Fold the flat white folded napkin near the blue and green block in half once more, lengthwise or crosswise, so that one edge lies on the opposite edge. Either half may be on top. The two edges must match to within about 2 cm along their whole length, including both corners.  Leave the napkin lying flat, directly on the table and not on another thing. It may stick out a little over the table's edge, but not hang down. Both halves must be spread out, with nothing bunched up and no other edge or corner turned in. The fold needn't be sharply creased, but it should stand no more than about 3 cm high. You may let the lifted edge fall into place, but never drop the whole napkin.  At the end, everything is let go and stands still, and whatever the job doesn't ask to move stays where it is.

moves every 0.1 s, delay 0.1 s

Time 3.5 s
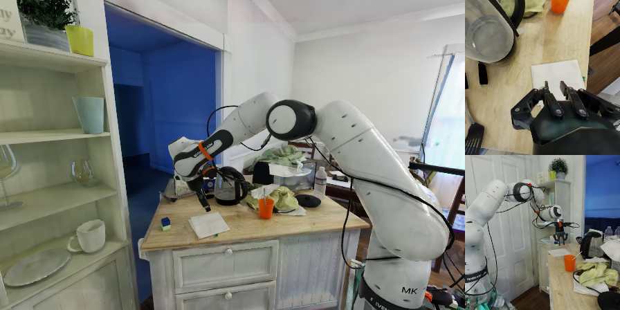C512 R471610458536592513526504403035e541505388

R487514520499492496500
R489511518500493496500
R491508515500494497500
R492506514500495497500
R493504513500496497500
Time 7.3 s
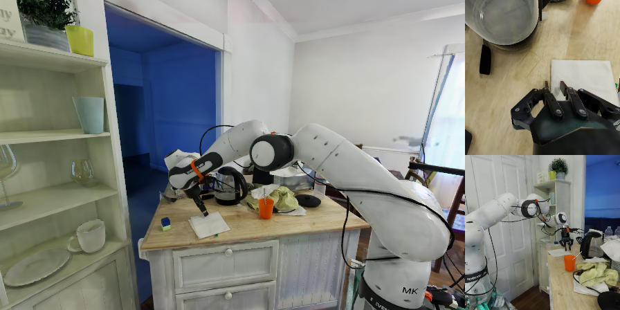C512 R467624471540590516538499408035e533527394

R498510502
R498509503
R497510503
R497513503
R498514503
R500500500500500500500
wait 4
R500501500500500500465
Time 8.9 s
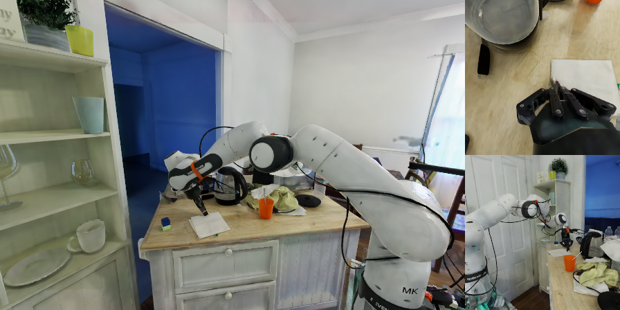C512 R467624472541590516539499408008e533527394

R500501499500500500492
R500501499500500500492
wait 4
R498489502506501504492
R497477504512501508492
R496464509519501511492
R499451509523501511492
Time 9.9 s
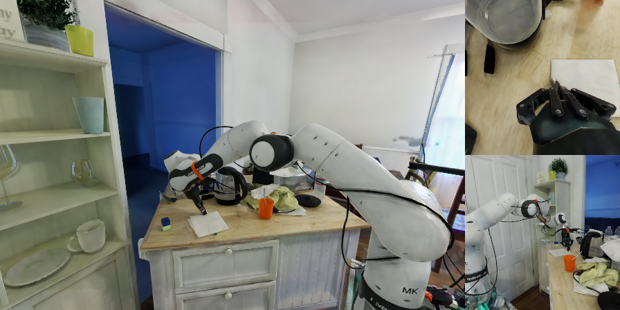C512 R465623474537590522539506408008e533525393

R504445506524501511492
R508445503525502512492
R513452495525502512492
R518460488524502512492
R523471475524501513492
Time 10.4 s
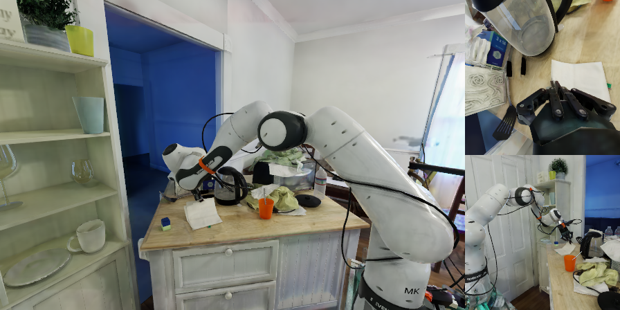C512 R461609479527584547537536415008e537510387

R527478466523501513492
R531487457523501514492
R534492452522501514492
R535499450521501515492
R535504450521501515492
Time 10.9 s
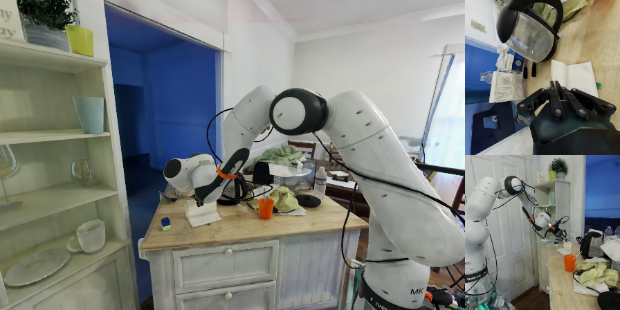C512 R464602471518565574532567433008e540496374

R534509452519500514492
R534512456518501513492
R533512461513502510492
R530512465510502508492
R527510470506502506492
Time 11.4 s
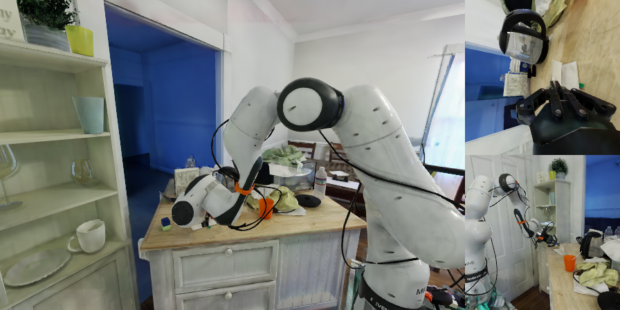C512 R470609453509545589523586454008e539492363

R525510474503502504492
R524508476501502503492
R522507478500502503492
R519503484500502503492
R518502485
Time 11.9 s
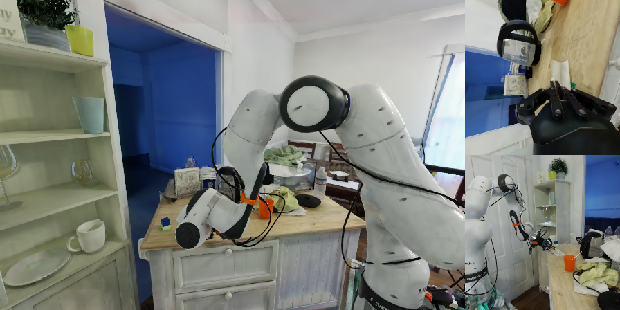C512 R476615442508541591520589458008e538492359

R518503485
R518503485
R517500488
R516498490
R515497490
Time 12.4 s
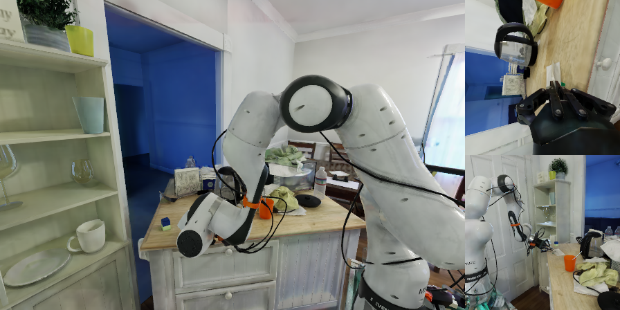C512 R478618438508541591520589458008e537492357

R515498490499502501492
R516498489
R516498489
R516497492499502502492
R515496494499503502492
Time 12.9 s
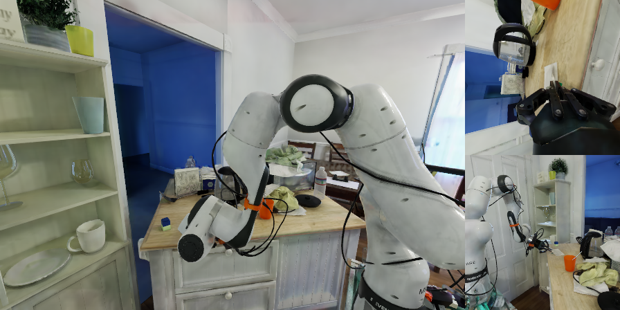C512 R478619436508542591521588458008e537492357

R514494496499503502492
R513494496499503502492
R513494496499503502492
R513494496499503502492
R512494497499502501492
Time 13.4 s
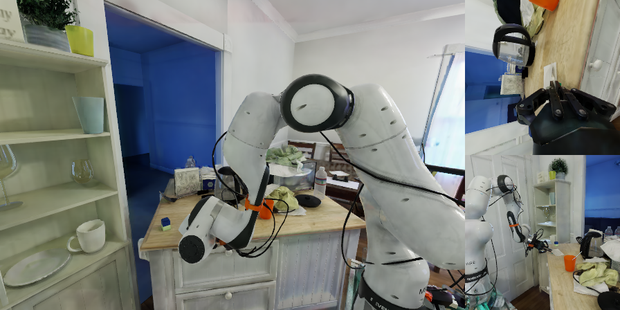C512 R479620435508542591520588458008e537492357

R510494497
R506496498
R503498499
hold
R500502501
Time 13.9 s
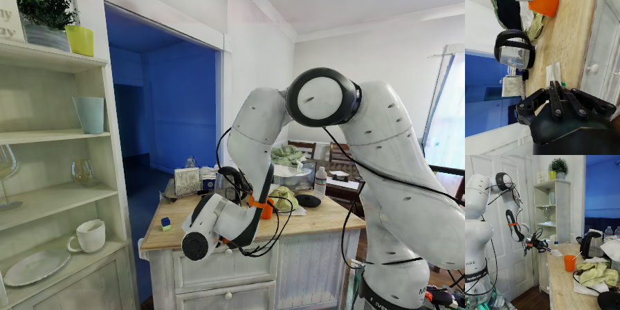C512 R482618434509542590518588457008e540490356

R499502501
R499502501
R499502501
R499502501
R499502501
R499502501
R498502501
R498502501
R498502501
R498502501
R498502501
R498501501
R498500501
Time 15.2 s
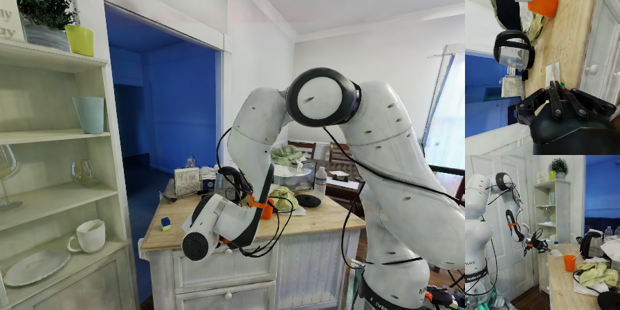C512 R482618434509543590519588456008e540490356

R498500501
hold
hold
hold
hold
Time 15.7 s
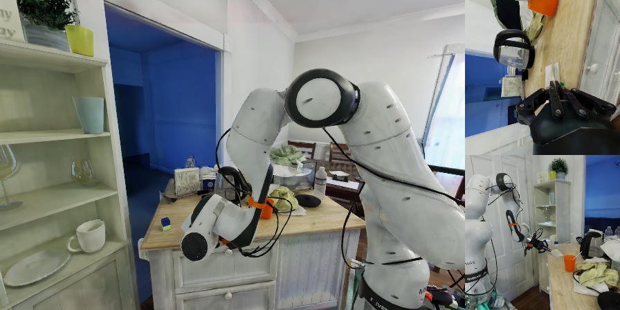C512 R482618434509543590519588456008e539490356

hold
R501499498500501501514
R502498496500501501514
R504493491500501501522
R506488486500501501513
R509473481494500498515
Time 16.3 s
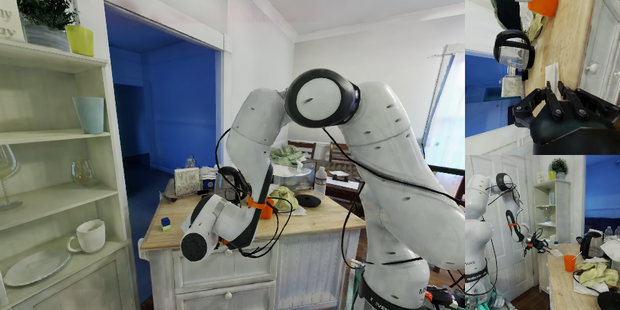C512 R482618434509543590519588456025e539490356

R511459478489500496509
R513443479482499494515
R513435481477499493508
R513441484476498493510
R512450487476498494500
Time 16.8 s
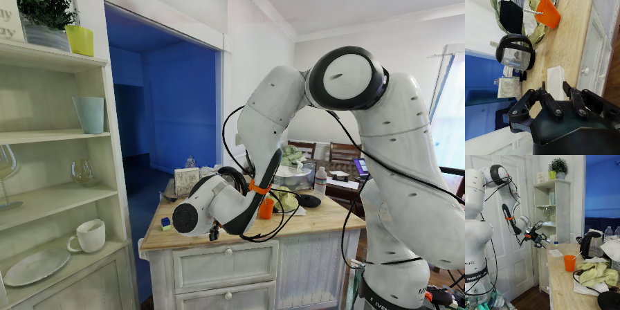C512 R483604428516554582524579443049e551482355

R511470489483497497500
R508487490490497500500
R506499491494497501500
R505505490496498501500
R504504492497498502500
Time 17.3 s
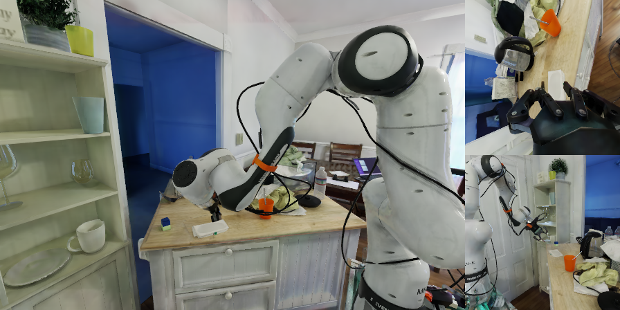C512 R485593427519565573529568432052e563475354

R503503493497499502500
R503500495498499502500
R503498497
R502497499
R501498500
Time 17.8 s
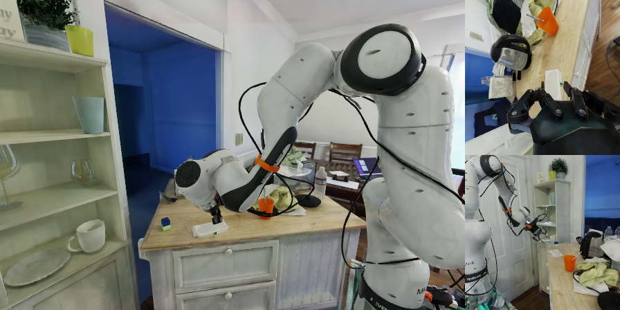C512 R485594425517567572529566431052e564475354

hold
hold
hold
hold
hold
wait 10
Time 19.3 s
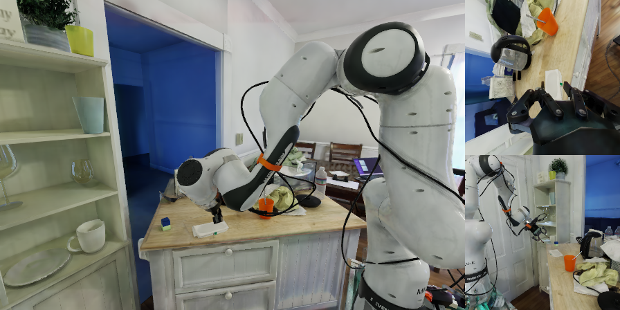C512 R486594425517568572528566431052e565474354

hold
R498499501
R498499501
R498499501
hold
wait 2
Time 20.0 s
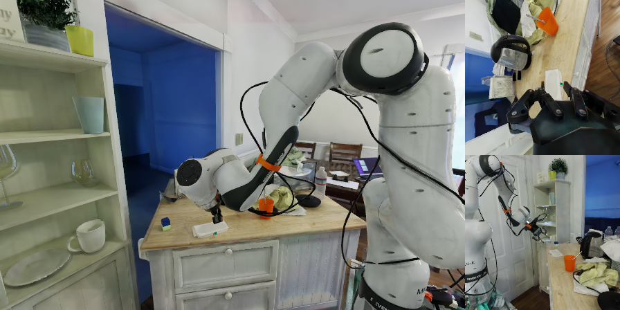C512 R485594425517568572528566431052e564475354

hold
hold
hold
hold
hold
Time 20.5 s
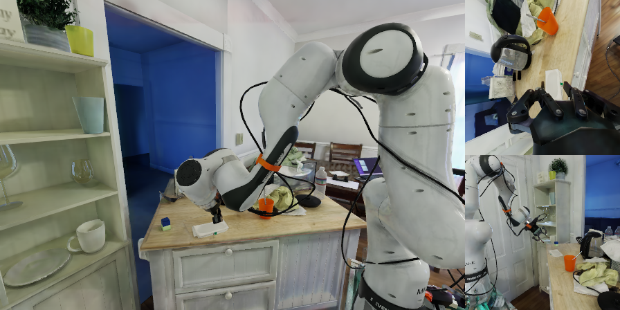C512 R485594425517568572528566431052e564475354

hold
hold
hold
hold
hold
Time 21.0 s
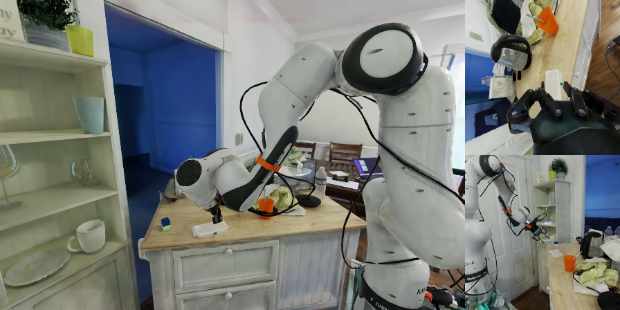C512 R485594425517568572528566431052e564475354

done
